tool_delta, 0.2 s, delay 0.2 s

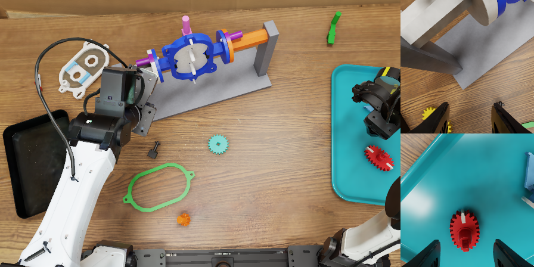R 420 789 287, 8 100 -2, 77 -5 64, 44. L -163 706 310, 1 84 55, 92 20 -33, 35. Camera 908, -2 94 33, 100 2 0

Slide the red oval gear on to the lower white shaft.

R452502503504477491499 L430474467482473523501
